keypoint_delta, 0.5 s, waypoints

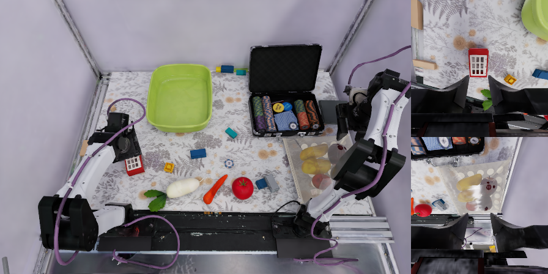R 467 751 443, -1 98 19, 100 1 -1, 59. L -303 848 428, -16 88 44, 94 1 34, 52. Camera 950, -2 86 51, 100 2 0

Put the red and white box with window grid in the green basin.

R500500500495500500504500500 L494576512537501509469501492
